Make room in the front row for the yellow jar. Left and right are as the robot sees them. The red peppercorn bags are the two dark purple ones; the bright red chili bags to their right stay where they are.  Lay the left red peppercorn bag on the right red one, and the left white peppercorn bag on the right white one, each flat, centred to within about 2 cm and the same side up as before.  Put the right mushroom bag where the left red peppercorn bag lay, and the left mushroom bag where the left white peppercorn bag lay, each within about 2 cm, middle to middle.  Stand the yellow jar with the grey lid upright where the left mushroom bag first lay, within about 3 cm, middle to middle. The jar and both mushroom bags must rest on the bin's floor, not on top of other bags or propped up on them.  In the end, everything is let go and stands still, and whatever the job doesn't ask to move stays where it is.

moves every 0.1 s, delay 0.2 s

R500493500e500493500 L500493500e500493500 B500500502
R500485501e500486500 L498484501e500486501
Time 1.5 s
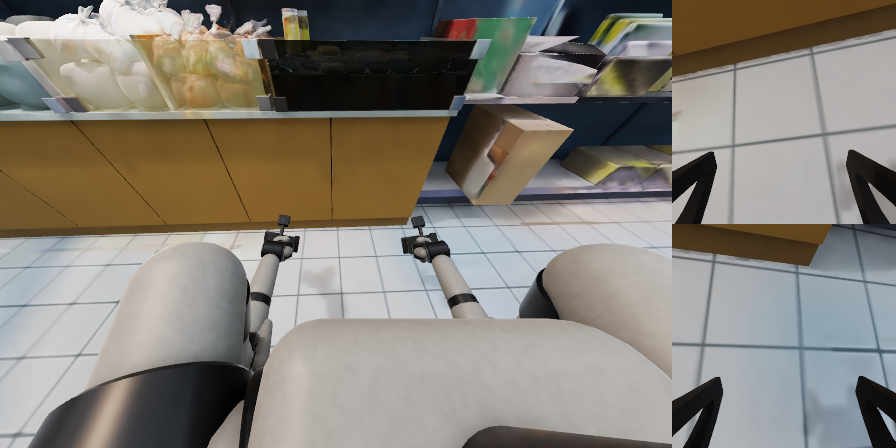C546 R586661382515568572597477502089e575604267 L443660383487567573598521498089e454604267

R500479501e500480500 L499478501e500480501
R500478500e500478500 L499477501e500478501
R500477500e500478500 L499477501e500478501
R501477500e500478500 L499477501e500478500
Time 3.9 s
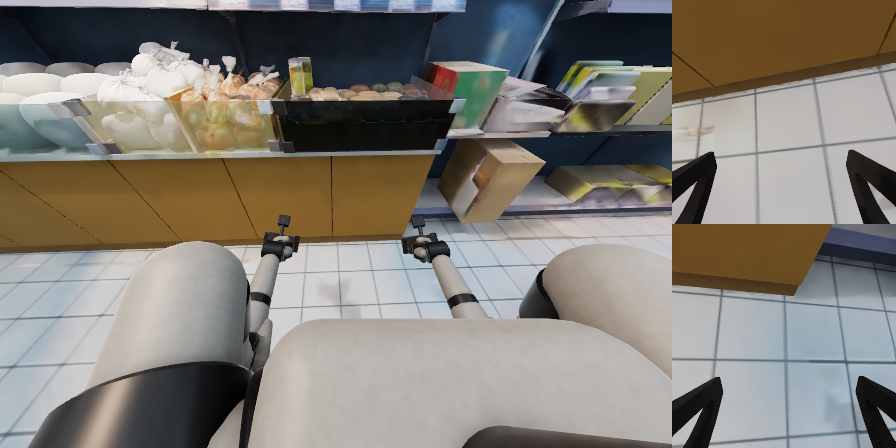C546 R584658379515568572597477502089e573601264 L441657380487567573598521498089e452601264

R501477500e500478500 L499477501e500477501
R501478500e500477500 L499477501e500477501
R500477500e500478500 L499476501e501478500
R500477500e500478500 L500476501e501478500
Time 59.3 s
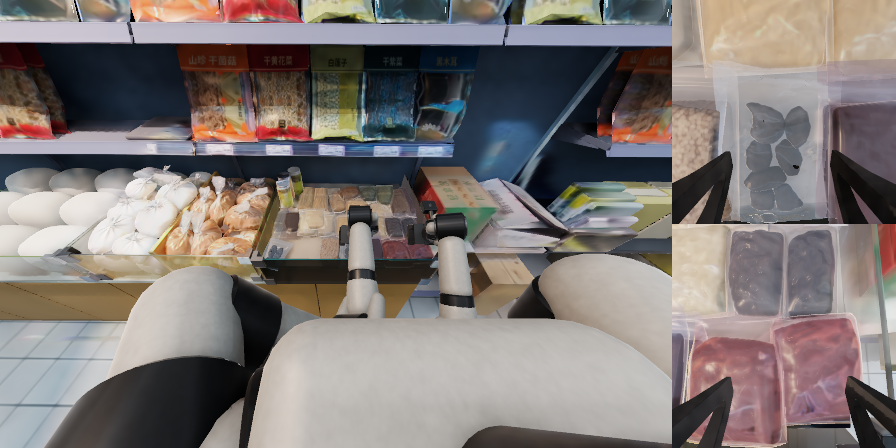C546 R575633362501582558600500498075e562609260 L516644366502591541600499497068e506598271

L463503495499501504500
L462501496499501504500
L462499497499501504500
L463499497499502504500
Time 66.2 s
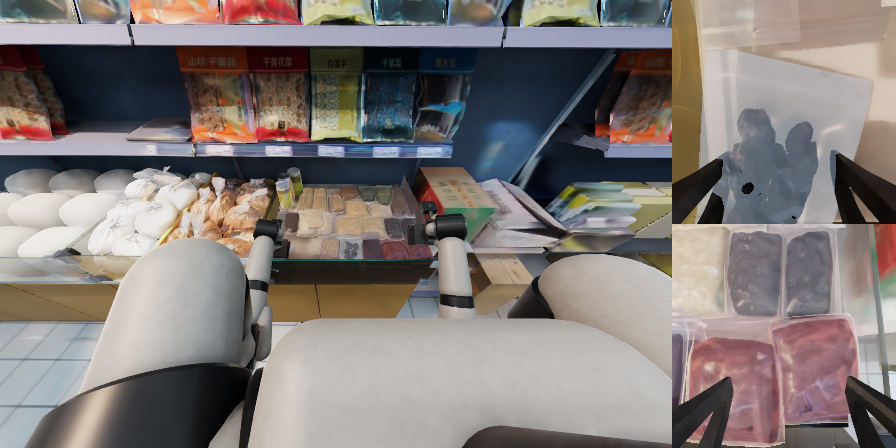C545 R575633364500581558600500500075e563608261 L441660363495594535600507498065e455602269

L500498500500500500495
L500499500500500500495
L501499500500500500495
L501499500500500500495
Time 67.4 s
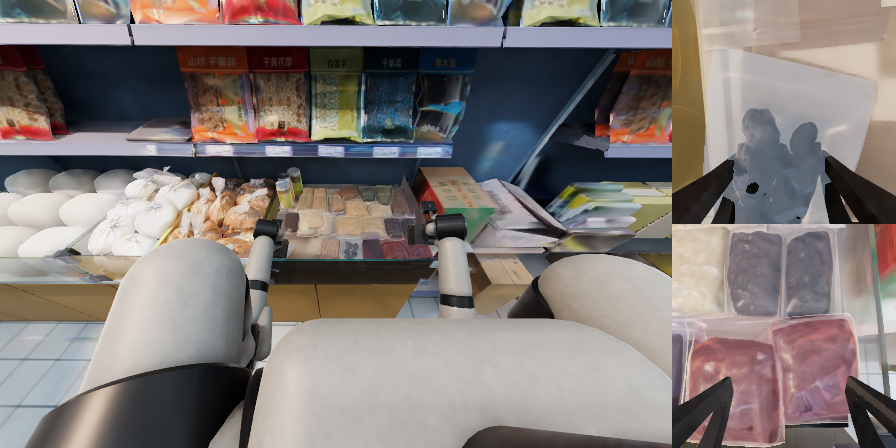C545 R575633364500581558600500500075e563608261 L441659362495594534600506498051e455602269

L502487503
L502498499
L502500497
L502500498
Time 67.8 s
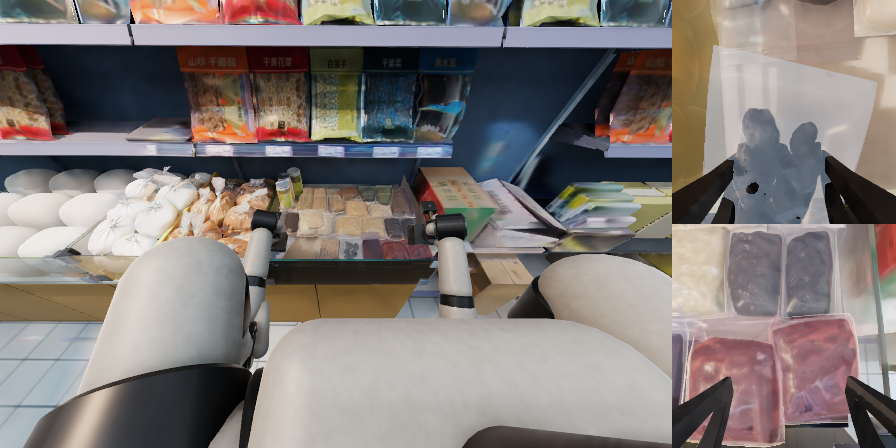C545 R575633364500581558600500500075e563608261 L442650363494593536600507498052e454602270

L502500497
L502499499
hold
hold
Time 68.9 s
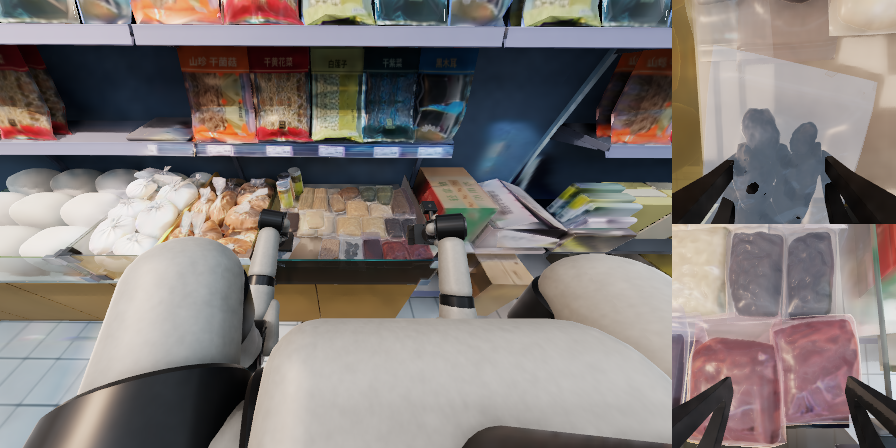C545 R575633364500581558600500500075e563608261 L450651364495593535600505501052e459603271

L528499504500494499500
L537500505500494497500
L526500503500496498500
L522502503500497499500
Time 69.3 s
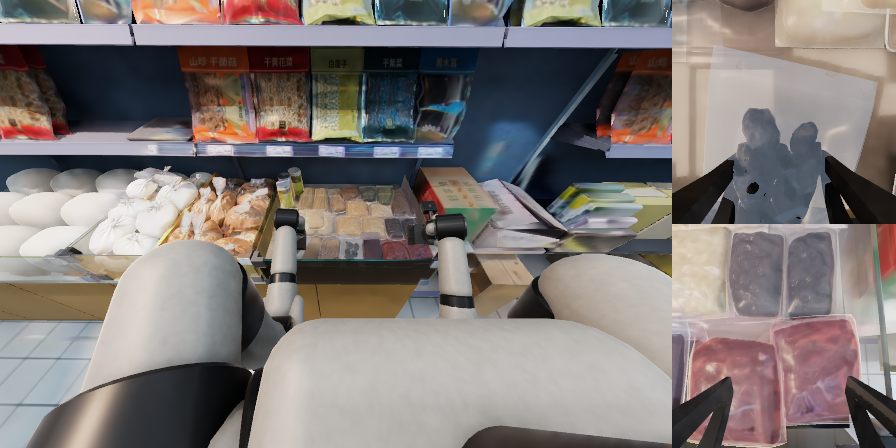C545 R575633364500581558600500500075e563608261 L461651365495593535600502507052e472604273

L520503503500496500500
L523503504501496499500
L519501505501497499500
L509500503
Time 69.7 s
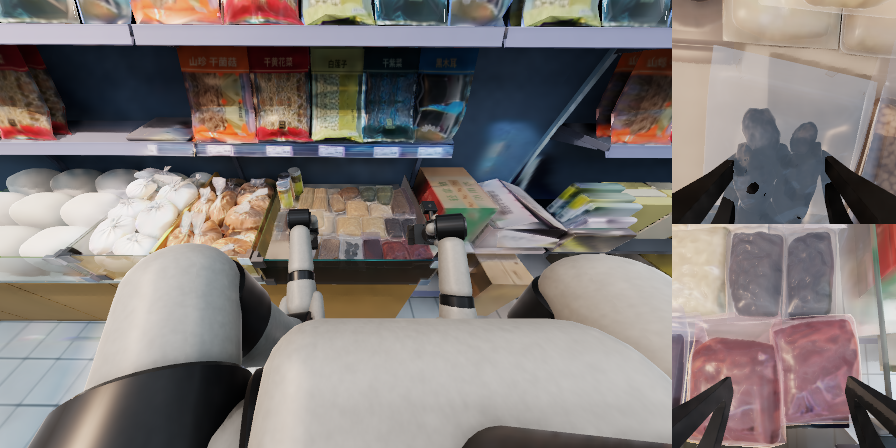C545 R575633364500581558600500500075e563608261 L471653366496594534599499512052e482603274

L502504502
L497507501
L497508500
L496507500
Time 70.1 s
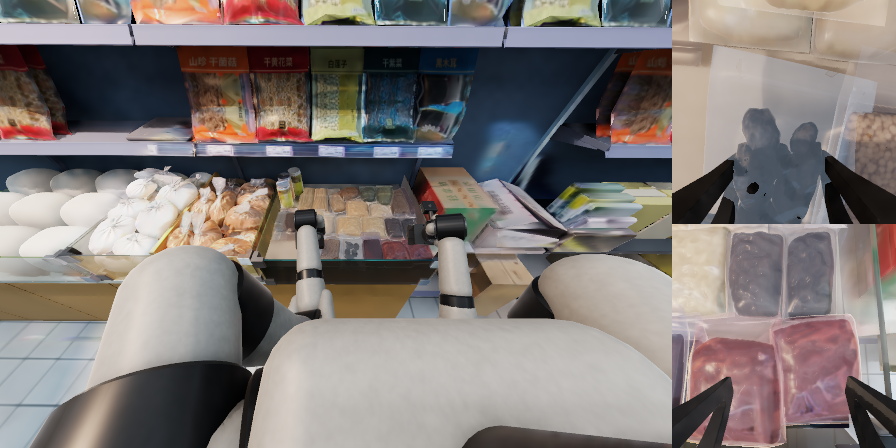C545 R575633364500581558600500500075e563608261 L476654367497594535599498513051e486603275

L496507501
L496507500
L497505500
L496504500
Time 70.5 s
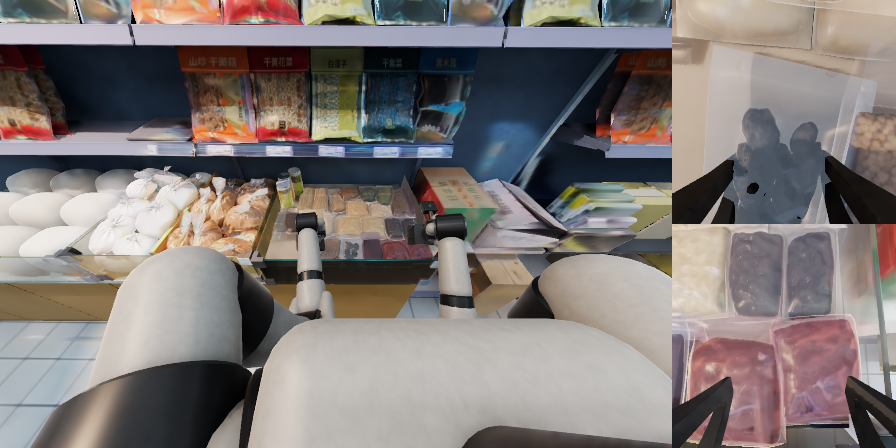C545 R575633364500581558600500500075e563608261 L476657367497594535599498513051e486603275

L496504499
L496502500500499501514
L497502499500499501510
L497501499500499501505e506498499
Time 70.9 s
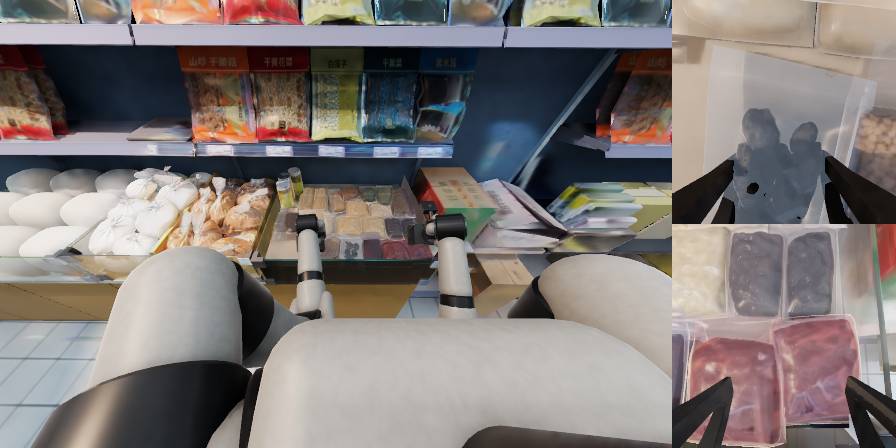C545 R575633364500581558600500500075e563608261 L476658367497594535599498513054e486603275

L497501499
hold
hold
L498499501
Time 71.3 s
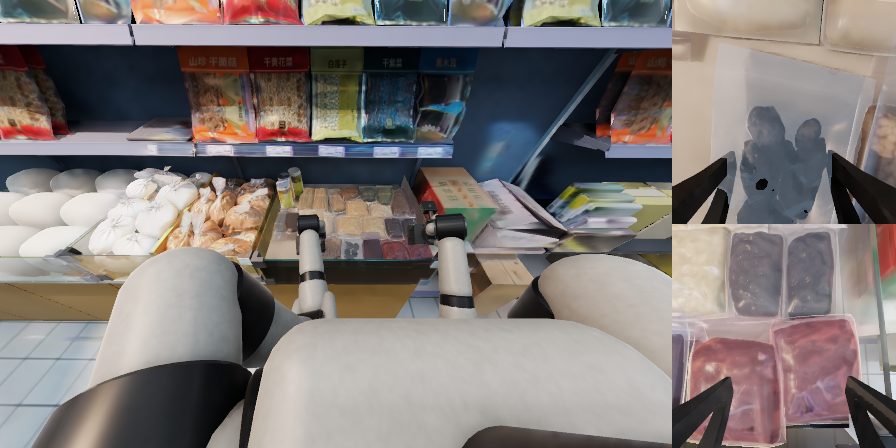C545 R575633364500581558600500500075e563608261 L475659367496594534599499514062e487603275

hold
hold
hold
hold
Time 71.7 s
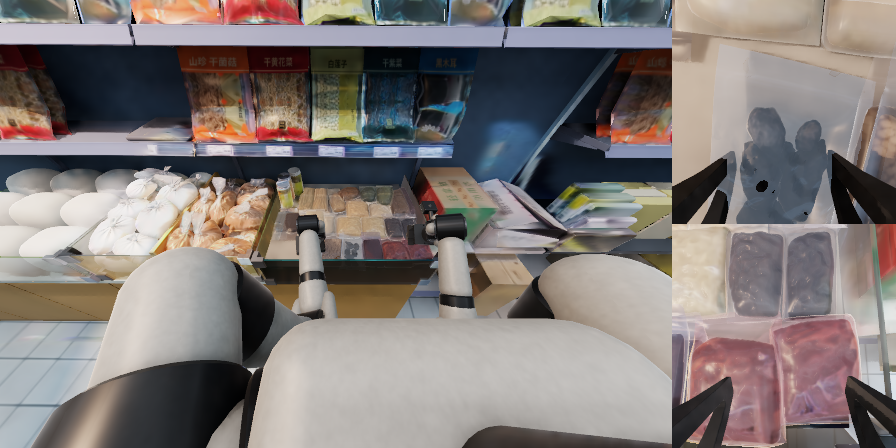C545 R575633364500581558600500500075e563608261 L475659367496594535599499514062e488603275

hold
hold
L500476500504500501500
L500453500508500502500
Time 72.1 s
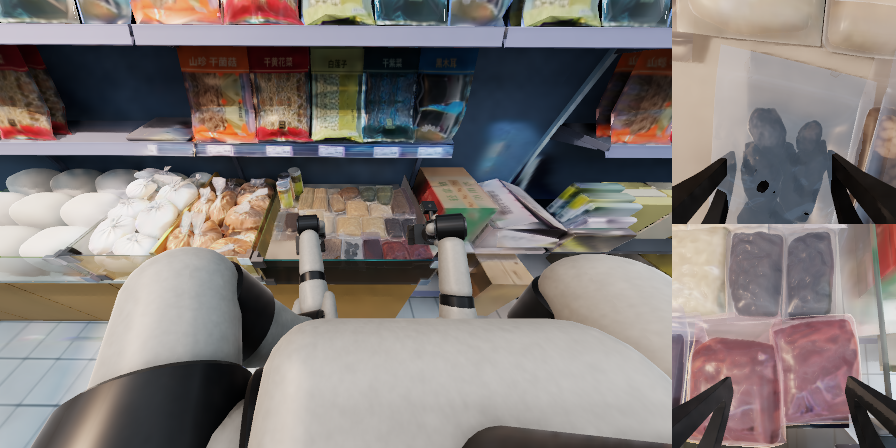C545 R575633364500581558600500500075e563608261 L475659367496594535599499514062e488603274

L489457508512502501528
L475475514513503502528
L473487512511503502517
L476487511511503501500
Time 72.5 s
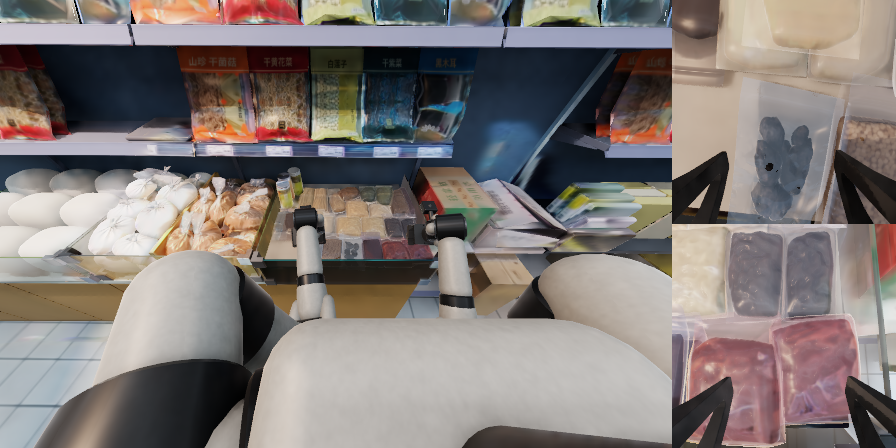C545 R575633364500581558600500499075e563608261 L473645370495588547599499513080e486604271

L475482516514504500500
L475483514512504501500
L476484513511504501500
L476482515513504500500
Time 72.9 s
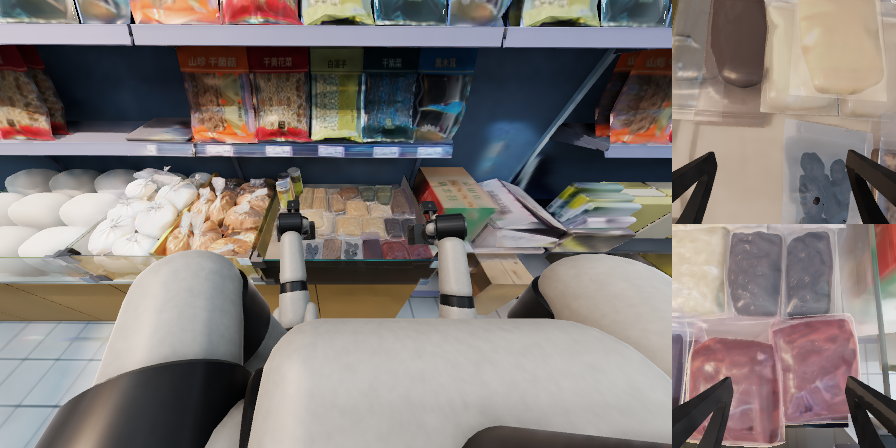C545 R575633364500581558600500500075e563608261 L462641375496579561600498509089e478607268

L477483514512503501500
L478485513512504501500
L479484514512505500500
L477486512511503500500
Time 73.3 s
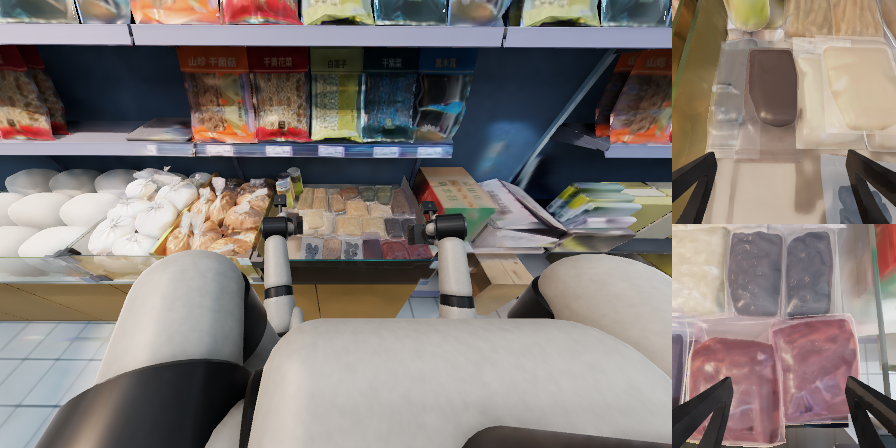C545 R575633364500581558600500500075e563608261 L452634381498567574600499504089e472607266

L490491508506502500500
L494493506505503500500
L492491507506503500500
L489492506505502500500
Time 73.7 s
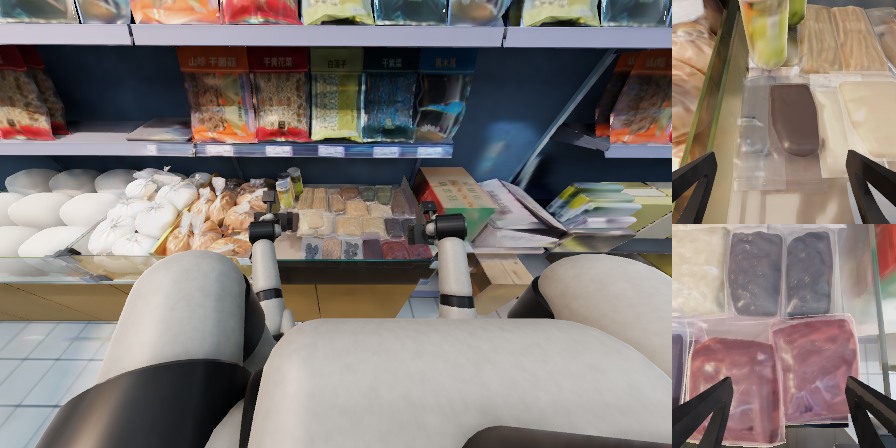C545 R575633364500581558600500500075e563608261 L444630385500557582600499501089e469608265

L493493506504502500500
L495492506504502500500
L495492505504501500500
L495494504503501500500
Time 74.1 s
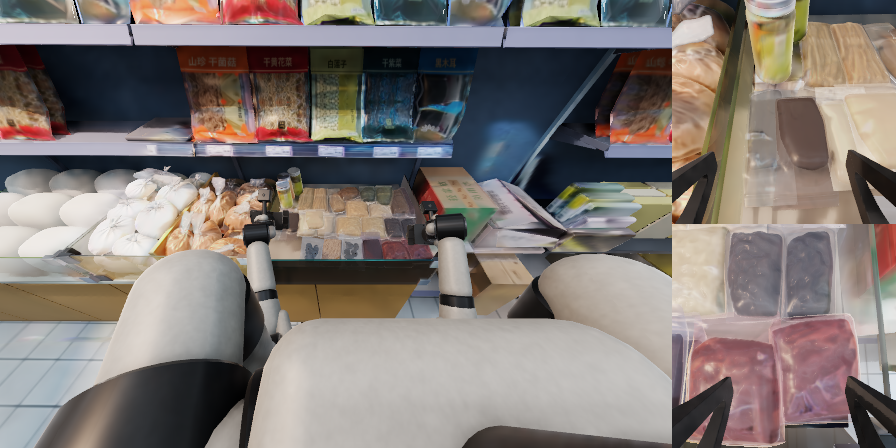C545 R575633364500581558600500500075e563608261 L440628387501552586600500499089e468607265

L496494504503502499500
L496493505503502499500
L497494504
L500495503
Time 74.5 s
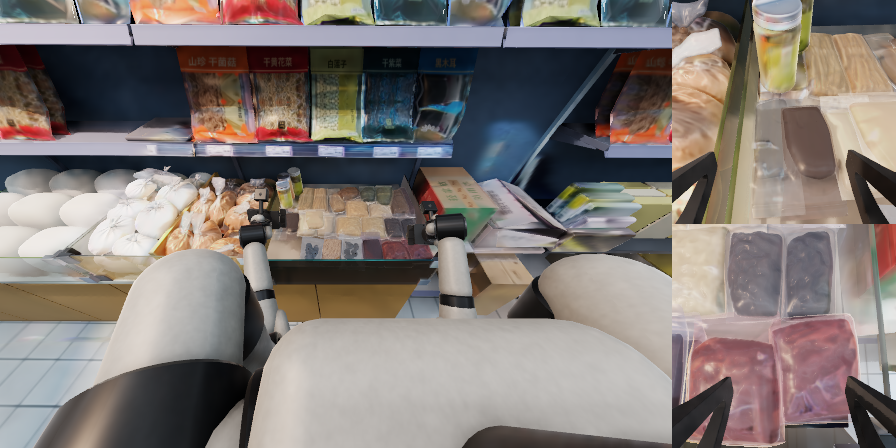C545 R575633364500581558600500500075e563608261 L438627388502548588600500498089e467607265

L501496501
L501496501
L501496501
L501496501
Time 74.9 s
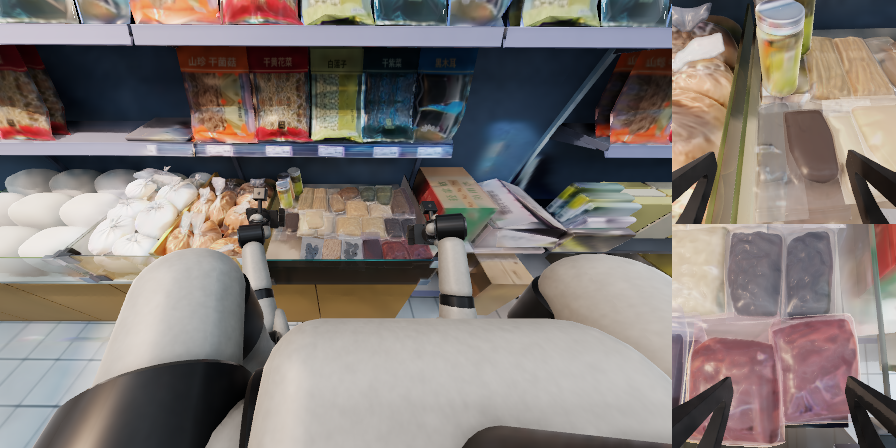C545 R575633364500581558600500500075e563608261 L437626389503547588600500497089e466607265

L500497501
L500498500
hold
hold
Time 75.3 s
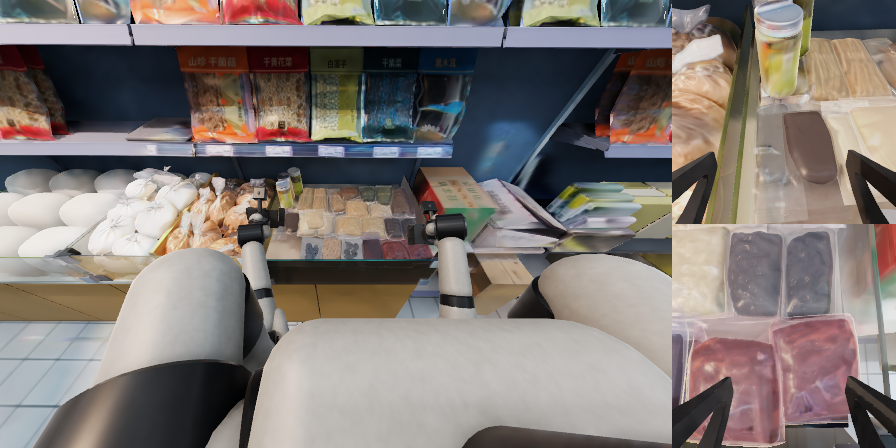C545 R575633364500581558600500500075e563608261 L438626389503547588600499497089e466607266

hold
B505499500
B510499500
B515499500
B518500500
B519500500
B519500500
B519500500
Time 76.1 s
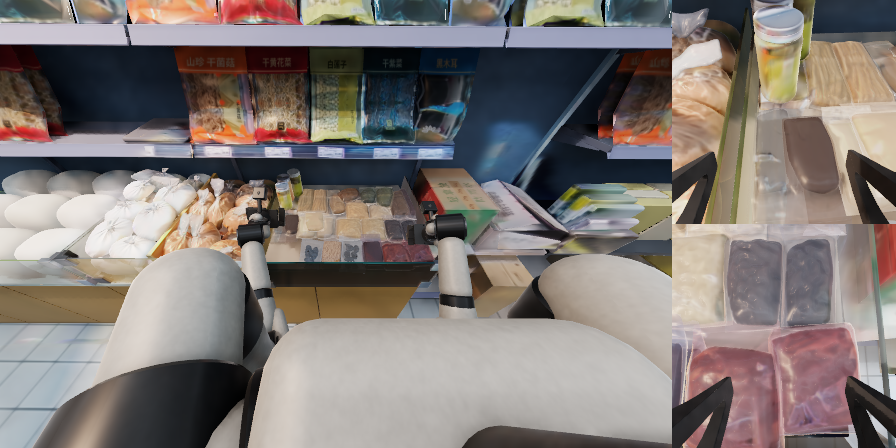C546 R576633365500581558600500500075e564608263 L438625390503547588600499497089e467607267

B519500500
B519501500
B519501500
B519501500
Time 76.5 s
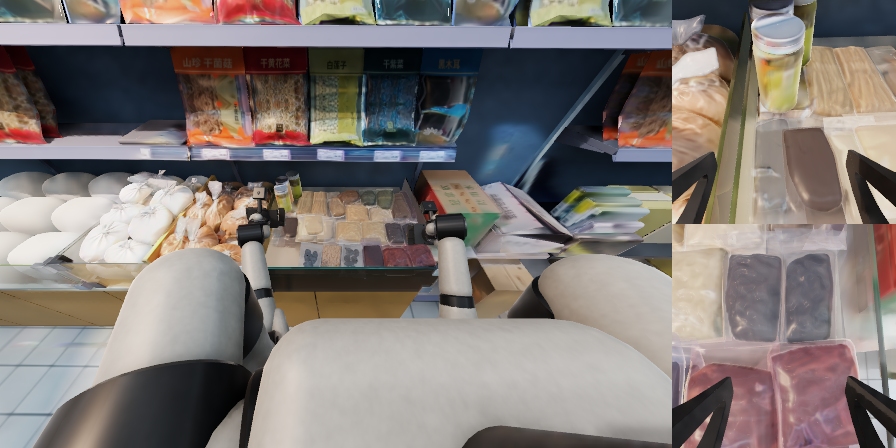C546 R576632364500581558600500500075e563608261 L438625390503547588600499497089e466606266

B519501500
B519501500
B519501500
B519501500
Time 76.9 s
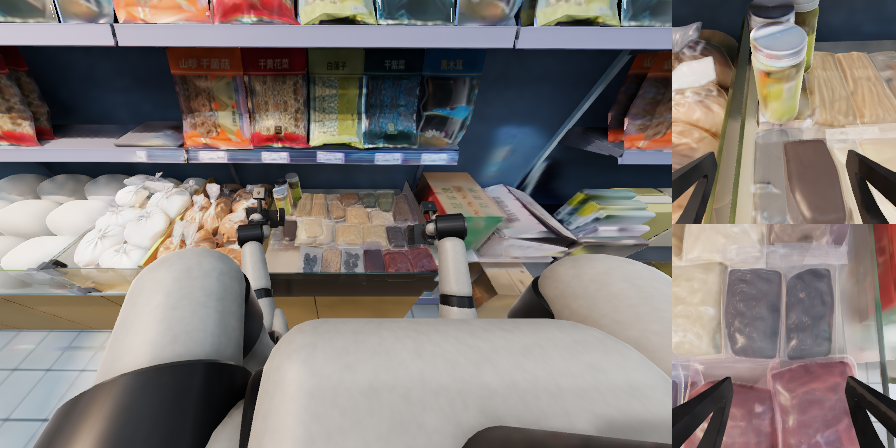C546 R575633365501581558600500499075e562608263 L437625392504547588600499496089e465606268

B519501500
B519501500
B519501500
B519501500
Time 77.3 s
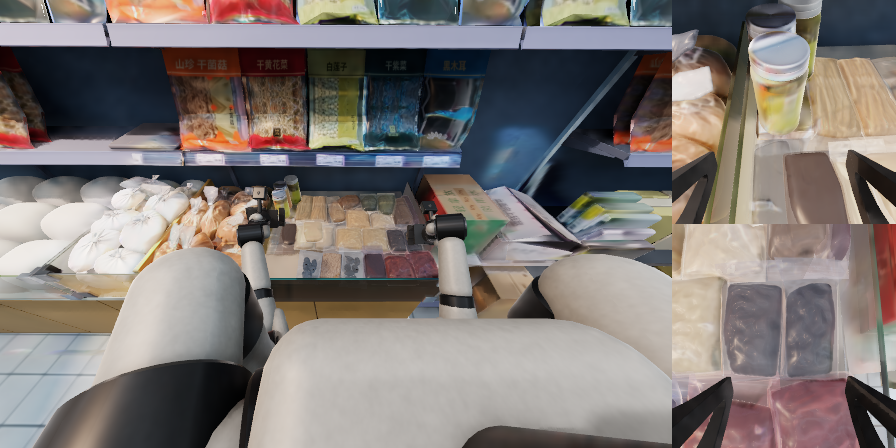C545 R575632365500581558600500500075e563607263 L437624391503547588600499497089e466606267

B519501500
B514501500
B509501500
B505501500
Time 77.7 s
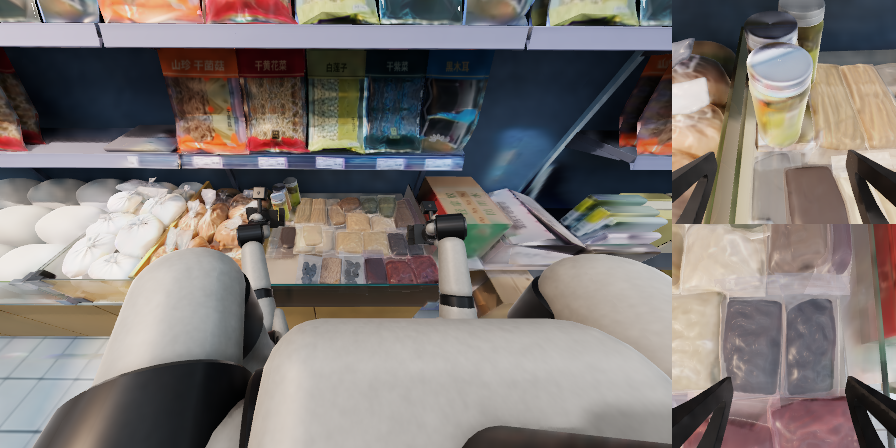C545 R577631363500581558600500499075e564606260 L439624389503547588600499497089e467605264

hold
hold
hold
hold
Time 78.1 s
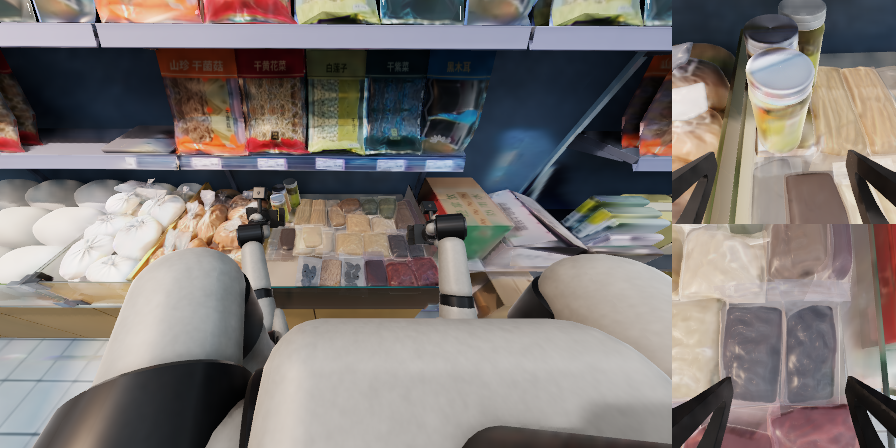C546 R577633364500581558600500499075e564609261 L439626389503547588600499497089e467607266

L500504515501500501500
L500509528
L500507530
L500499527
L500497523
L499498519
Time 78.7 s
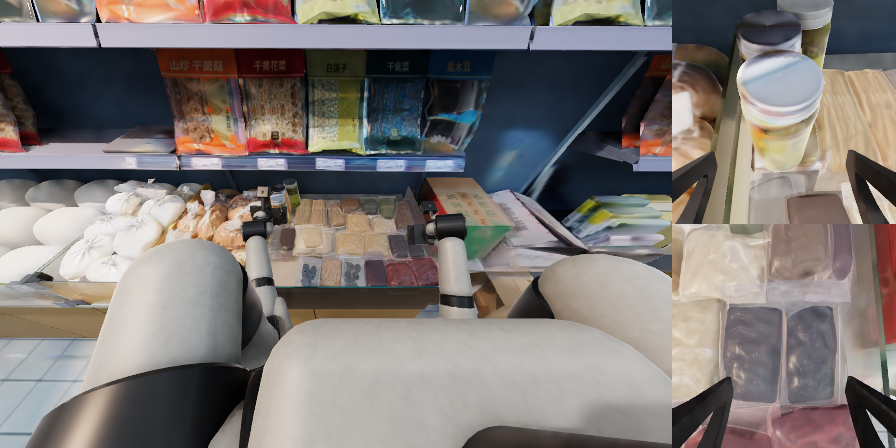C546 R577633364500581558600500499075e564609261 L439630398504547588600499496089e466604273

L498498512
L498497510
L498499509
L498499509
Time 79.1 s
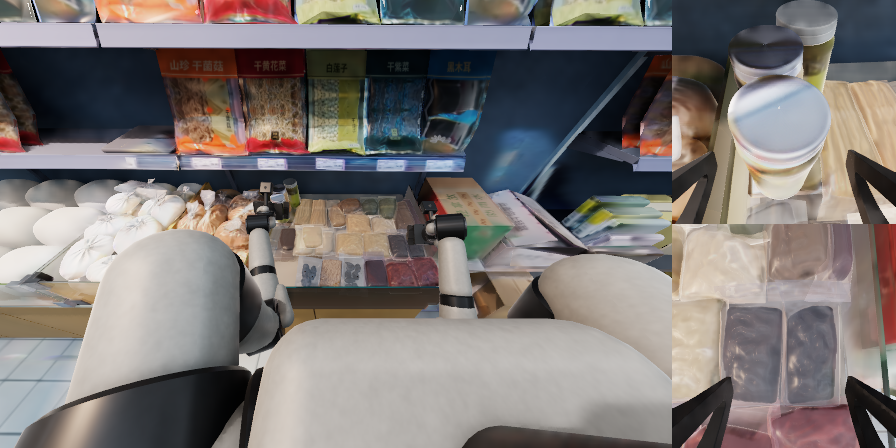C546 R577633364500581558600500499075e564609261 L439631404504546588600499495089e466600279

L498498509
L498498509
L499498509
L499497508
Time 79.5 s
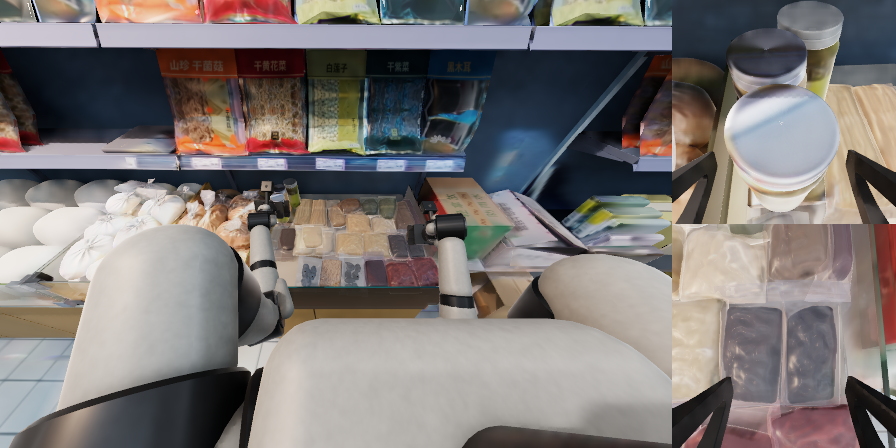C546 R577633364500581558600500499075e564609261 L439632407504546588600499496089e466598282

L499497505
L498497502
L498498501
L498498501
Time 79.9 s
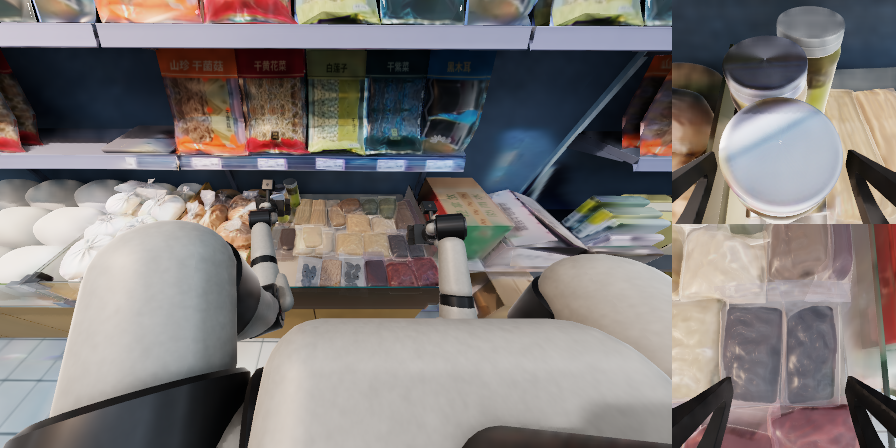C546 R577633364500581558600500499075e564609261 L439631410504546589600499496089e466596285

L498498501
L498498501
hold
hold
hold
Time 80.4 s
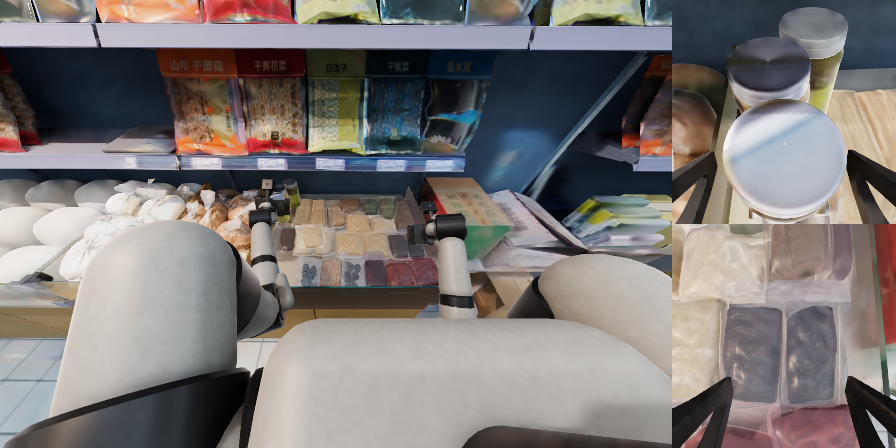C546 R577633364500581558600500499075e564609261 L439631410503546589600500496089e466596285

hold
L500499500500500500495
L500499500500500500495
L500499500500500500492
L500499500500500500492
L500499500500500500492
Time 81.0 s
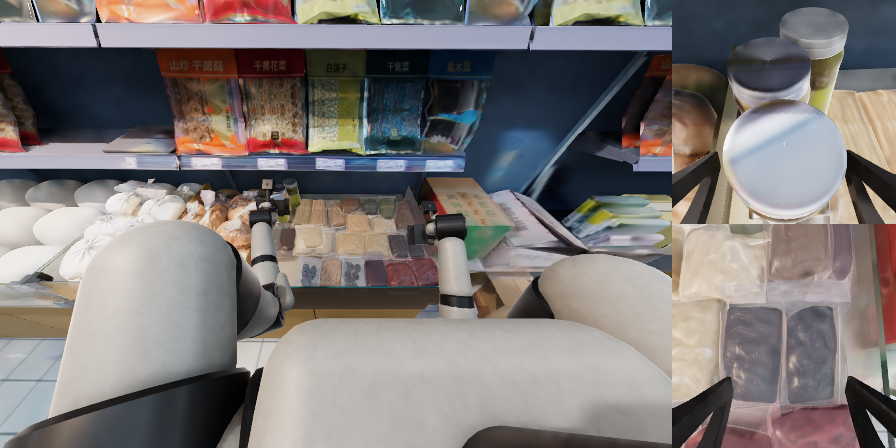C546 R577633364500581558600500499075e564609261 L439631410503546589600500496083e466596285

L500498500500500500492
L500499500500500500492
L500499500500500500492
L500499500500500500492
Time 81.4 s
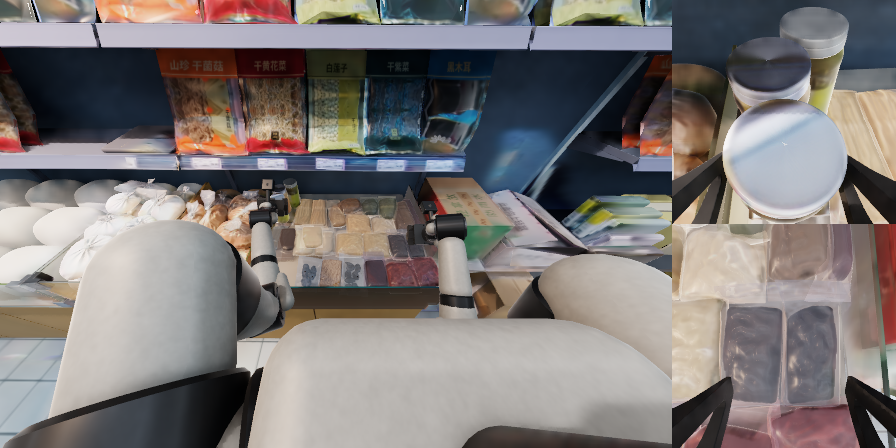C546 R577633364500581558600500499075e564609261 L439631410503546589600500496070e466596285

L500498500500500500492
L500499499500500500492
L500499499500500500495
L500500499500500500495
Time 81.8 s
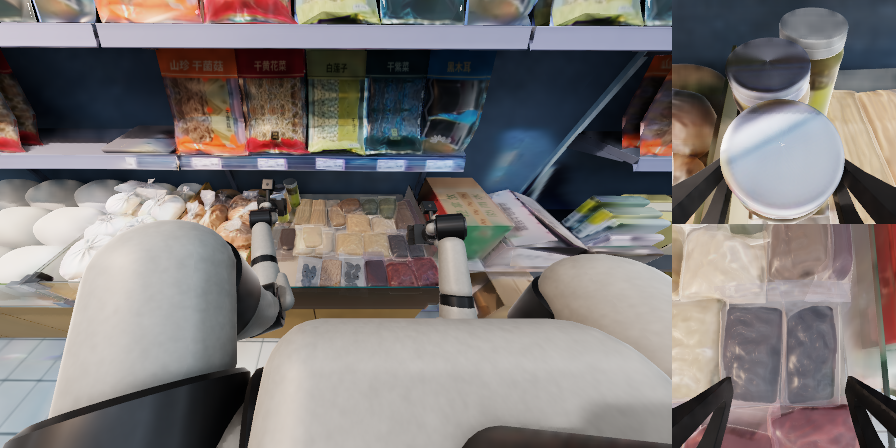C546 R577633364500581558600500499075e564609261 L439631410503546589600500496062e466596285

L500486497500500500506
L499472494
L500477496
L504487501
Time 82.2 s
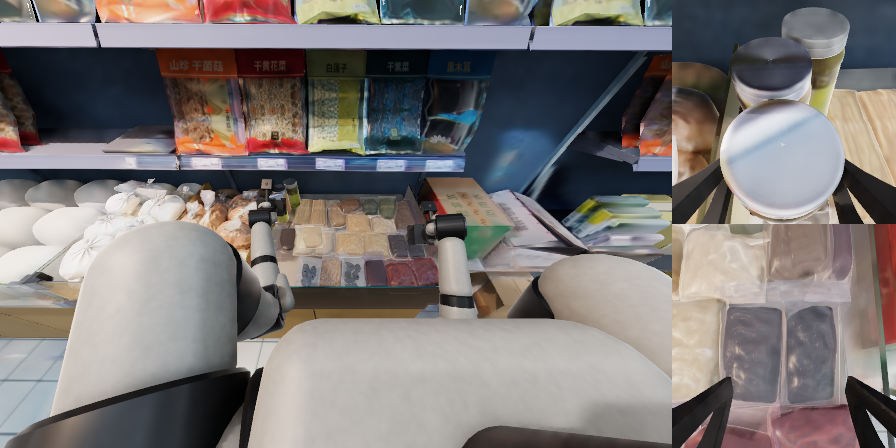C546 R577633364500581558600500499075e564609261 L438630408502547588600500498062e466596284

L505497501
L504497501
L504496501
L504496501
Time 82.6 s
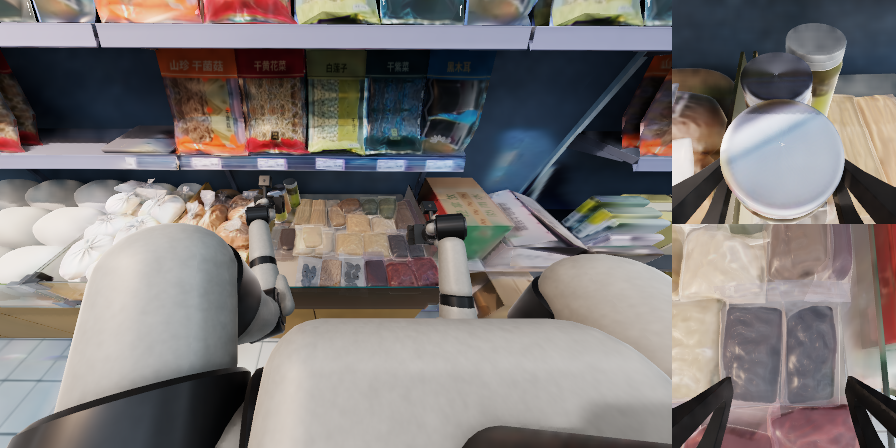C546 R577633364500581558600500499075e564609261 L438626408502547588600500498062e466597283

L503496501
L501497501
L500498500
L501498500
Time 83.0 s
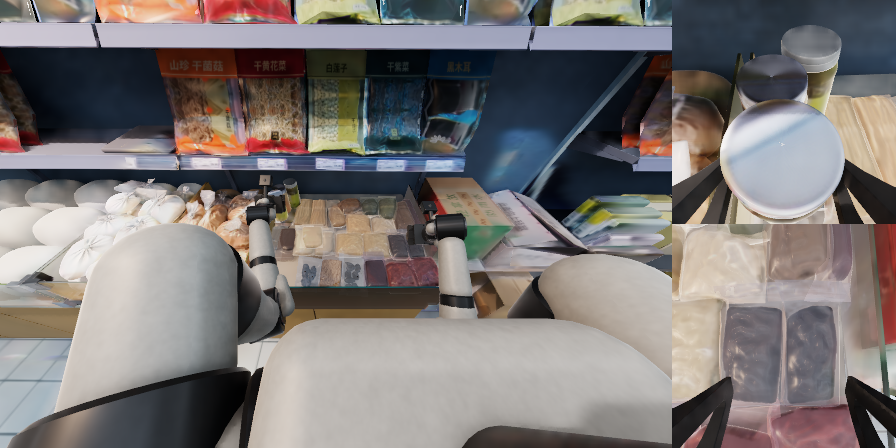C546 R577633364500581558600500499075e564609261 L439626408503546588600500497062e466597283

L501498501
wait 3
L501499485500502500500
L501498470
L499500462499502500500
L500509472
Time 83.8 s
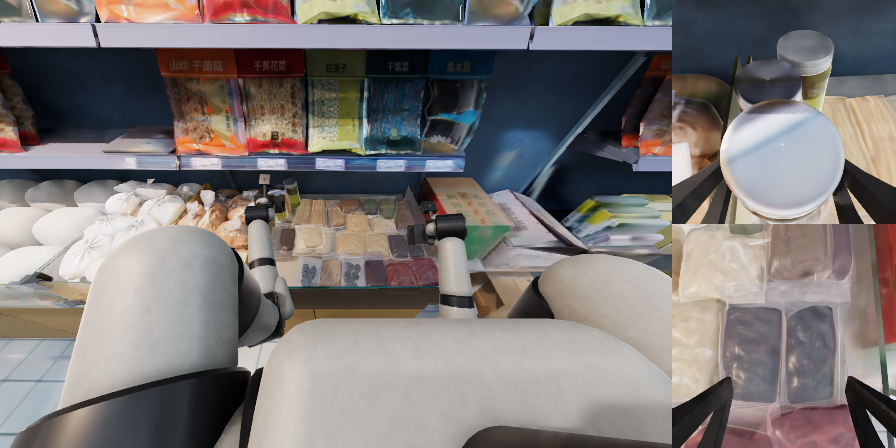C546 R577633364500581558600500499075e564609261 L439623405504545589600500495062e466599280

L502506473499502499500
L503498469501503500500
L502498463501503500500
L499505474
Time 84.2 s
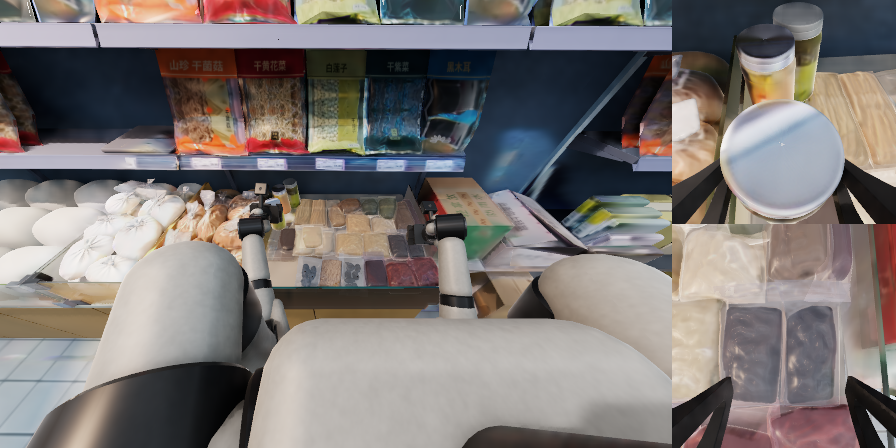C546 R577633364500581558600500499075e564609261 L439625393507547588600500493062e465605269

L498505473498501499500
L498500467499502500500
L499498462500503500500
L498504474
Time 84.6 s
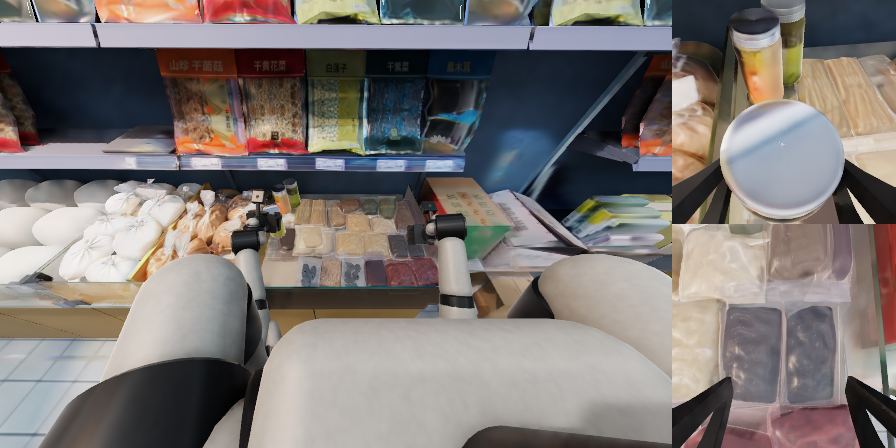C546 R577633364500581558600500499075e564609261 L441625382510547588599500489062e465609258

L498504473
L500499467500502500500
L499498461e497501462
L499503474
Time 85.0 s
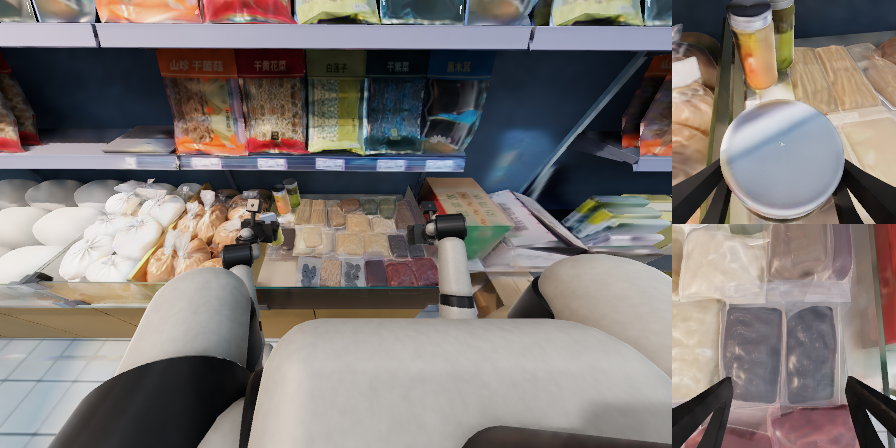C546 R577633364500581558600500499075e564609261 L441624370513546588599500486062e465611247

L499503474499501500500
L498498468500502500500
L499498461500503501500
L501503474
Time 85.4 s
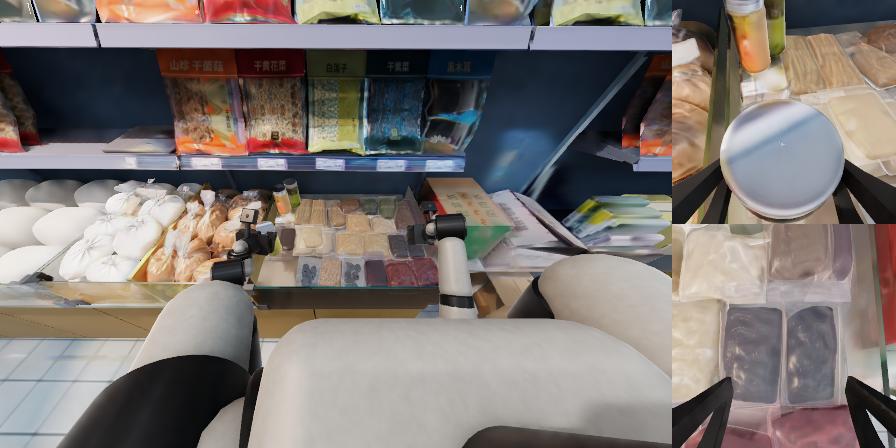C546 R577633364500581558600500499075e564609261 L441624359515547587599499484062e465611236

L501503475500502500500
L501499470
L500500469500502500500
L499517475497502502500
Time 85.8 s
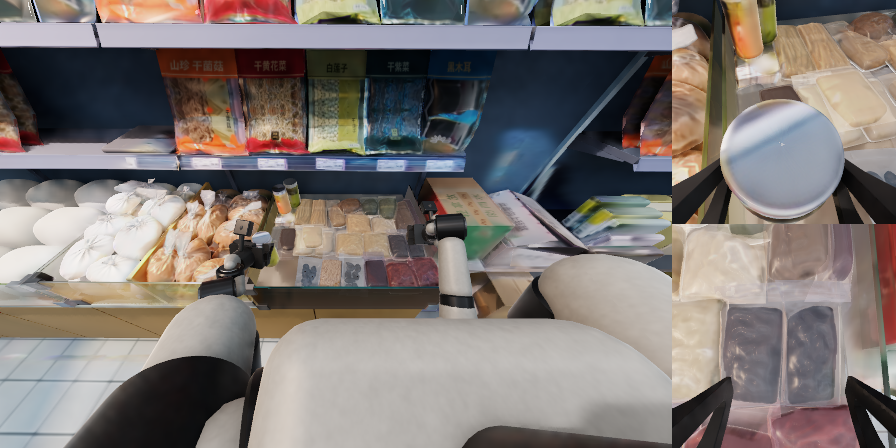C546 R577633364500581558600500499075e564609261 L442624347518546587598498481062e465610225

L500520486
L499517493
L497514495
L497511496
